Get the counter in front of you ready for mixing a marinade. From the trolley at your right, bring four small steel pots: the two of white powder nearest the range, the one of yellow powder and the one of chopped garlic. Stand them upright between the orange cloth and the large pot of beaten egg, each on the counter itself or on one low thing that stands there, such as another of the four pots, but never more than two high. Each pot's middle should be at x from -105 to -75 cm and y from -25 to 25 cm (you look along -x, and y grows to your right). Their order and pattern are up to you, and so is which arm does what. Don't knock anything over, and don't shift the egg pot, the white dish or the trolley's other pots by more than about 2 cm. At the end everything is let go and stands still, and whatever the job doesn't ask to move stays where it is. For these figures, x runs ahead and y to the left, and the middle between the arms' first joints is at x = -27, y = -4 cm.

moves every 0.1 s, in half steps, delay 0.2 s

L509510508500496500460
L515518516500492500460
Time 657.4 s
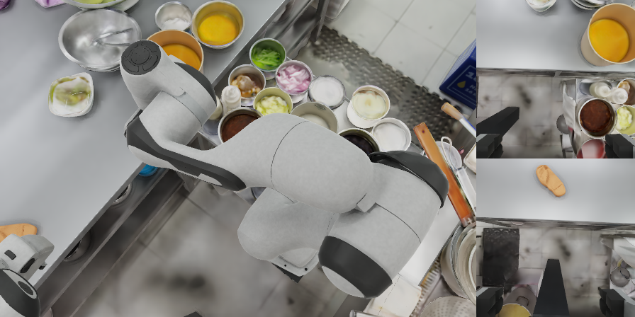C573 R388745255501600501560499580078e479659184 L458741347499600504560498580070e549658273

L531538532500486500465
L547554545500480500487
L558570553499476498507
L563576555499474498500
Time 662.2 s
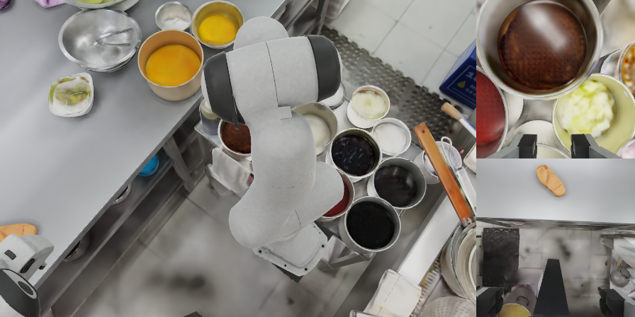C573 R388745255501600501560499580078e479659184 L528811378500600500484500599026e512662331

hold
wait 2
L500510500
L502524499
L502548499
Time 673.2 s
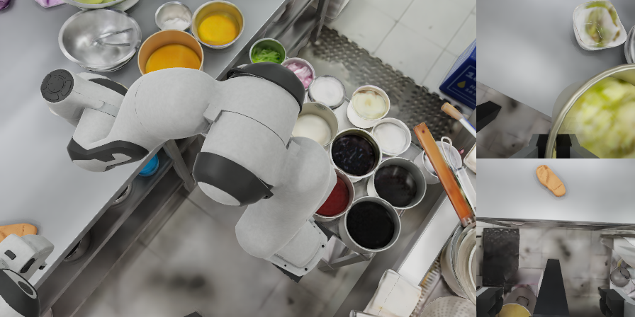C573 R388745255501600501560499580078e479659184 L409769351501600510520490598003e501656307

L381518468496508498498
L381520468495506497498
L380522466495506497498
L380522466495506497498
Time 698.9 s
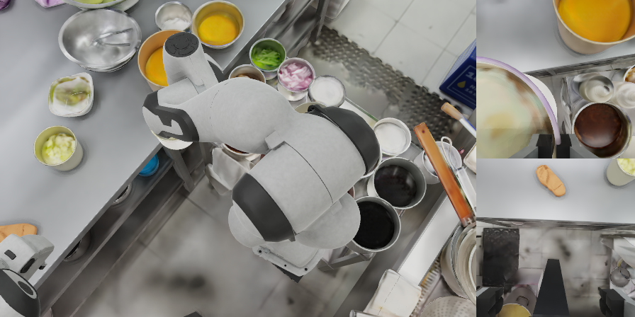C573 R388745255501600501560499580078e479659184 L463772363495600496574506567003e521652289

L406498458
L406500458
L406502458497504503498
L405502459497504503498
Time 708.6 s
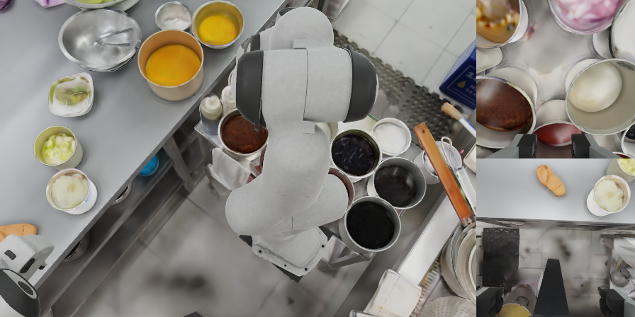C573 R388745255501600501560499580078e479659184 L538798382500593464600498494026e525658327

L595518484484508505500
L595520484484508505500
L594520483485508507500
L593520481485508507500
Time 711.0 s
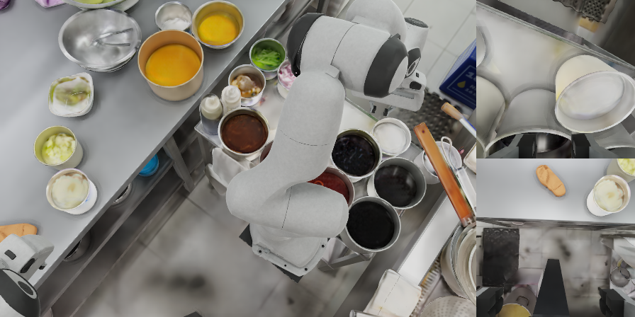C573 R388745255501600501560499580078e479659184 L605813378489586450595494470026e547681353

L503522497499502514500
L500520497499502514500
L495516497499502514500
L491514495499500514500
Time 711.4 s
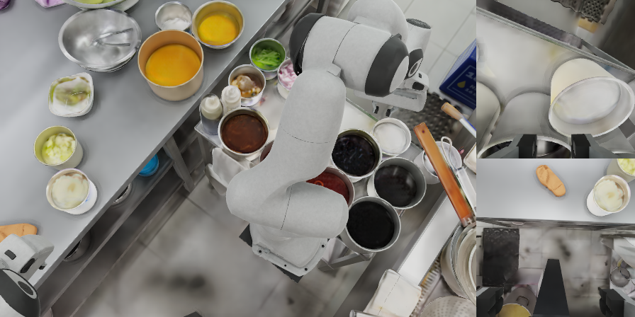C573 R388745255501600501560499580078e479659184 L608815379489586450595494470026e548683354

L488510494499500514500
L486510496499500514500
L486508496499500514500
L489508496499500511500
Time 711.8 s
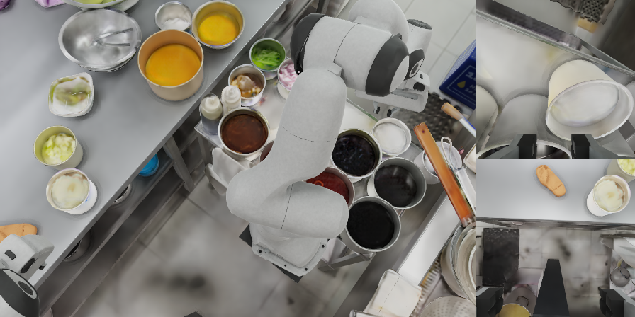C573 R388745255501600501560499580078e479659184 L608815379488586450595495470026e549684354

L493506498501500507500
L497504500
hold
hold
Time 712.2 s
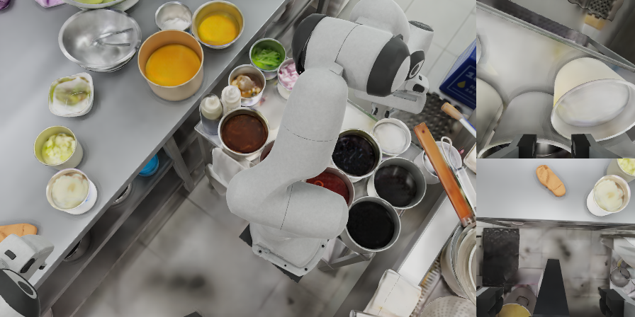C573 R388745255501600501560499580078e479659184 L607817378484585449595500470026e550685355

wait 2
L497508493
L496518488
L493538475502498499500
L491554466
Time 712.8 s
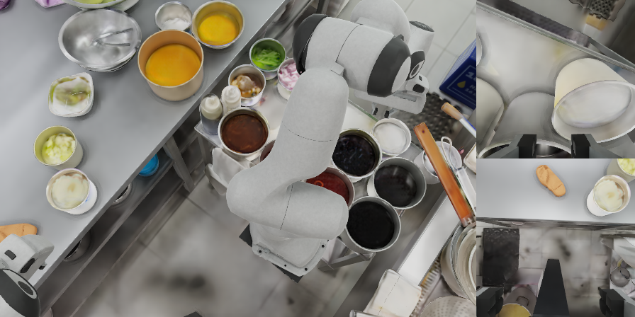C573 R388745255501600501560499580078e479659184 L607817378484585449595500470026e550686355

L490562462505496496500
L490560462506496498500
L492550468506496498500
L494532479506498498500
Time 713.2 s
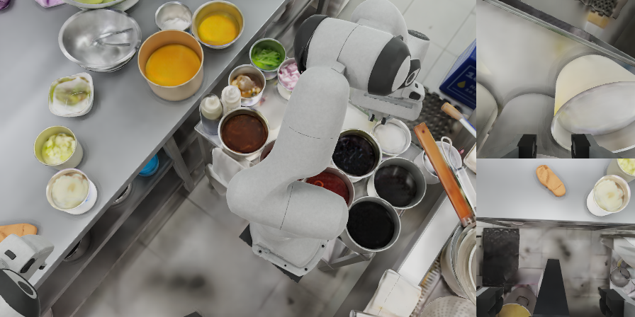C573 R388745255501600501560499580078e479659184 L605826373484585449596501471026e551688357

L496524483505498496500
L496520485506498495500
L496520485506498495500
L495520484505498496500
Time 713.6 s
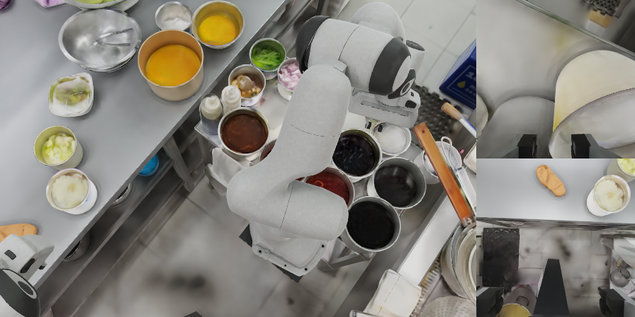C573 R388745255501600501560499580078e479659184 L605829371484585450596501471026e552690358

L496518485505498496500
L497518487506498498500
L497518487506498498500
L497516487506498498500
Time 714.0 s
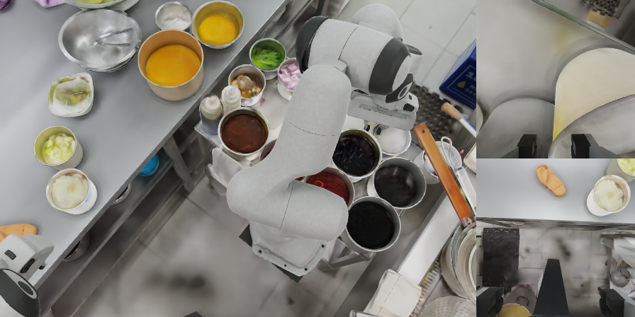C573 R388745255501600501560499580078e479659184 L604831370485585450596501472026e553691358

L497512490
L497508493
L498504494
L498502494
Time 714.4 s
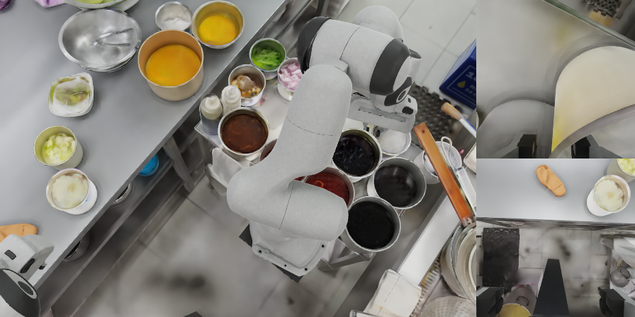C573 R388745255501600501560499580078e479659184 L604833369485586451596501472026e553692358

L498500494
L498500494
L496500495
L496500495
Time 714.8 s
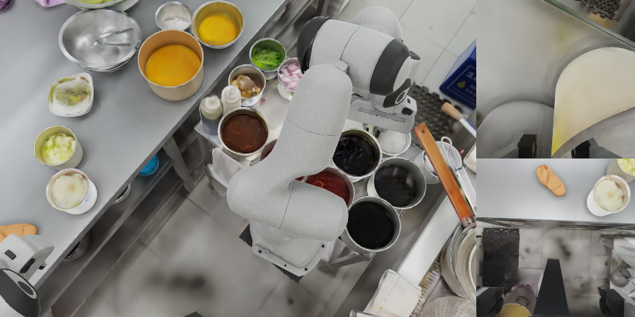C573 R388745255501600501560499580078e479659184 L604834369486587452596500473026e553692358

L496500495
L497498497
L497498497497500500474
L497498497497500500474
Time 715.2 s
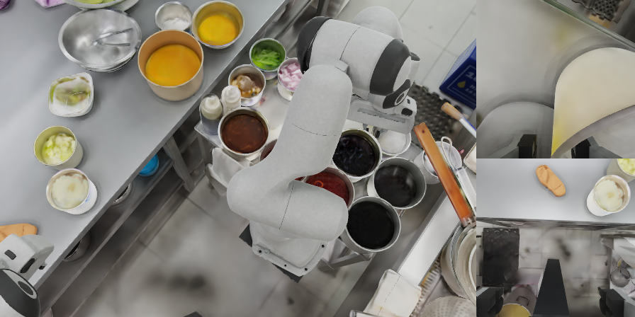C573 R388745255501600501560499580078e479659184 L604834368486587452596500473026e553691358

L497500500498500501489
L497494500498498501494
L497494500498500501494
L497494500498500501494
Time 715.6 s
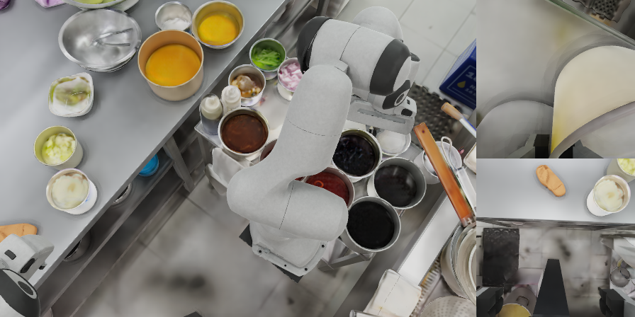C573 R388745255501600501560499580078e479659184 L604833368486587452596500473006e552691358

L501482507497500497494
L503472516498500494494
L498450532495500491494
L492432545494500487495
L465410559493500488495
L443392567493500488495
L429378565494502489495
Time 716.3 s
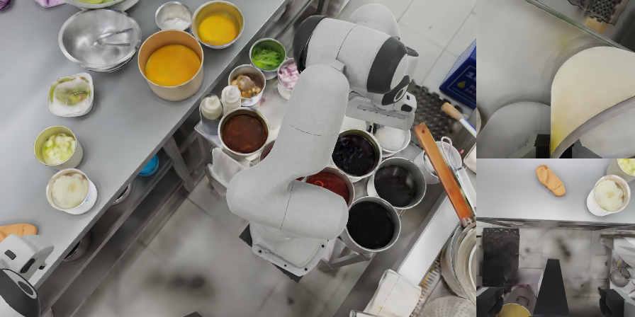C573 R388745255501600501560499580078e479659184 L602830373489587452596498474005e549688357

L423368560495502491495
L434372546494504492495
L445380534494504492495
L459388526495504494495
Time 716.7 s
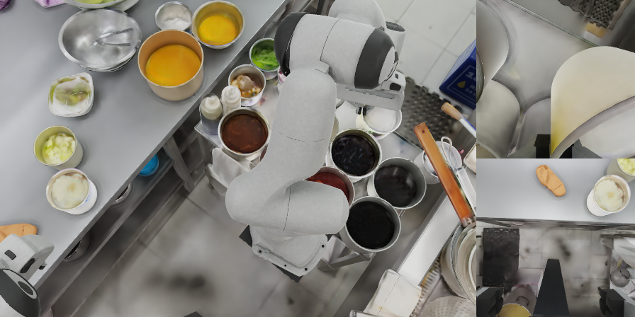C573 R388745255501600501560499580078e479659184 L589814384492587452597495475005e540680353

L465394521495504494495
L474406516495504494495
L479416512495504494495
L489436506494504492495
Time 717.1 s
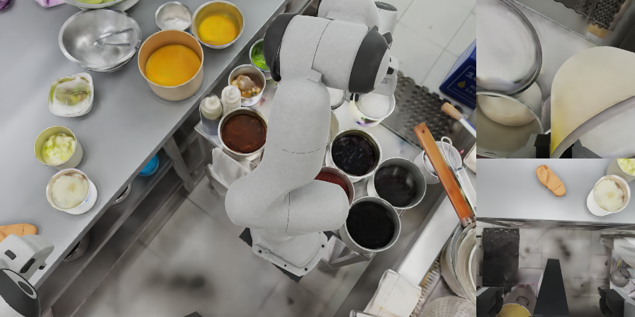C573 R388745255501600501560499580078e479659184 L584805388491587452597496474005e536674349

L496452501494504492495
L503464497494504492495
L506470498494502492495
L509470498494502492495
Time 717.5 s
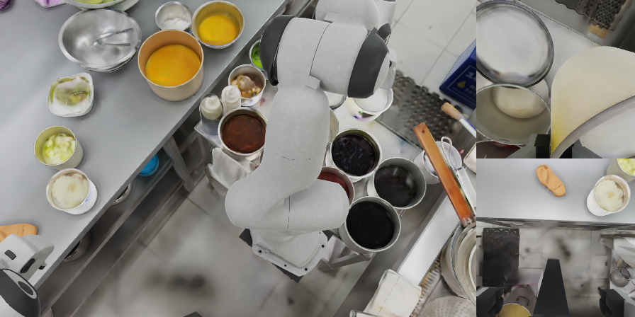C573 R388745255501600501560499580078e479659184 L581800389491587452596496474005e534671346

L507470499495502491495
L505472503497502493495
L504478505
L501488504
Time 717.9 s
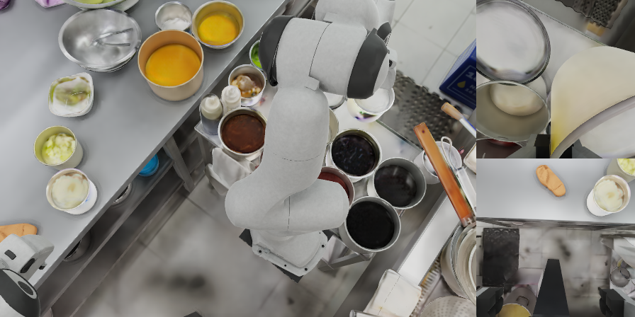C573 R388745255501600501560499580078e479659184 L582797388493586450596492474005e534670345

L503496503
hold
L503506500
L503506500
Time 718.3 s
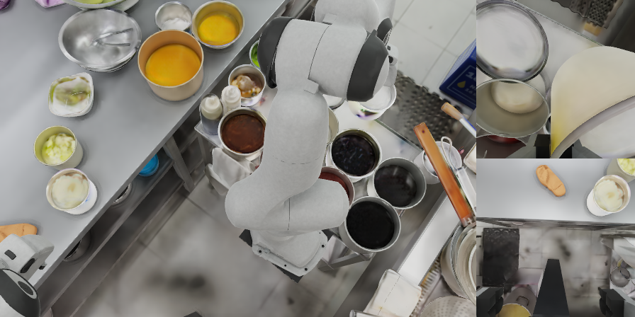C573 R388745255501600501560499580078e479659184 L582796388494586450596492473005e533669343

L489500499500498500495
L475496497500496500495
L448488493500492500495
L423480488501488502495
L406470483501486502495
L397464478503484503495
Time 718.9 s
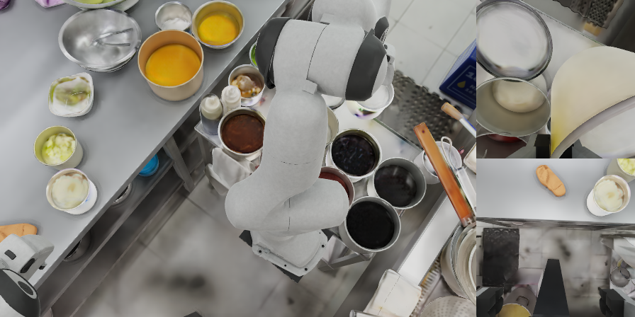C573 R388745255501600501560499580078e479659184 L578795389496586449597491476005e532668342

L396462476503484503495
L397462475503484503495
L399462474504486502495
L402464474504486502495
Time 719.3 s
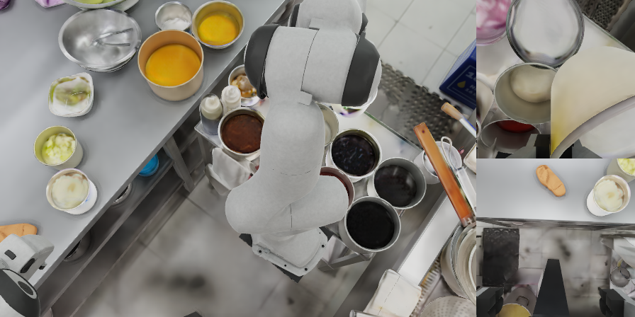C573 R388745255501600501560499580078e479659184 L564791388500585448598491485005e528663336

L400466473504486502495
L400466473504484502495
L402468474503484503495
L402468474503484503495
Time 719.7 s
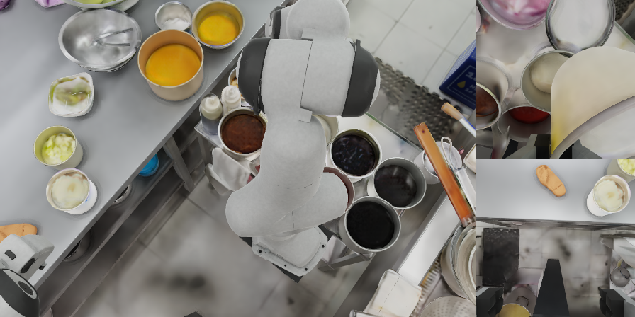C573 R388745255501600501560499580078e479659184 L550787385504586448599491493005e525659329

L402470474503484503495
L405472474504484502495
L405472474504484502495
L405474474503484500495
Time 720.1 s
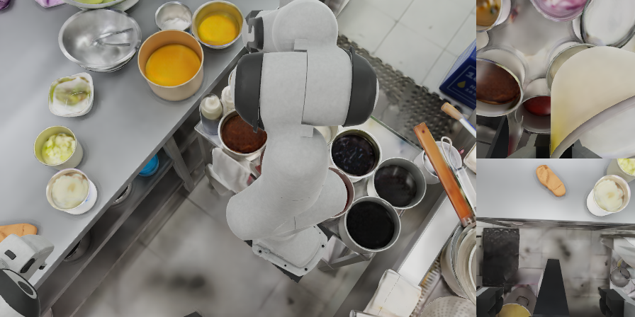C573 R388745255501600501560499580078e479659184 L533783383508586449600491502005e523656322

L406474476503484500495
L404476477501484502495
L401478477503484503495
L403480476503486503495
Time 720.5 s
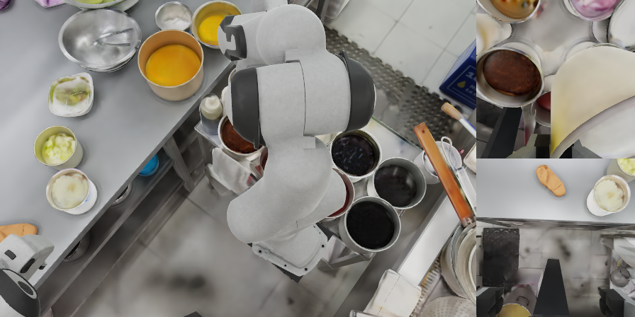C573 R388745255501600501560499580078e479659184 L521780381513586450599491510005e521655318

L400482475501488504495
L399482477501488504495
L399484477501488504495
L398484479501488504495
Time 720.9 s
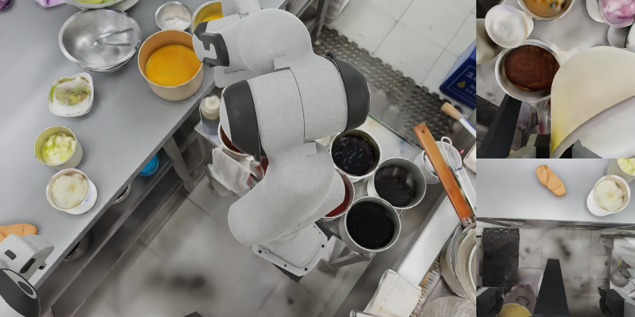C573 R388745255501600501560499580078e479659184 L507777379518586452598490519005e519654315

L397484481499486506495
L398484485499486506495
L396486486499486506495
L396488486498488504495
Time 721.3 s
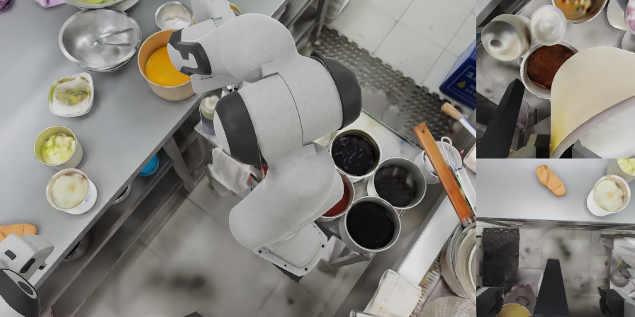C573 R388745255501600501560499580078e479659184 L492776376522586455595490528005e516654313

L396492486498488504495
L395496488497488503495
L393500489497486503495
L392504490495488504495
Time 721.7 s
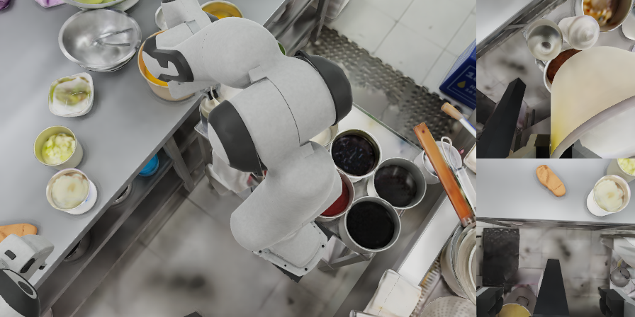C573 R388745255501600501560499580078e479659184 L478773373526587458593490536005e512655313

L390506491494488502495
L390506491494488502495
L392508490494486502495
L389508490494486502495
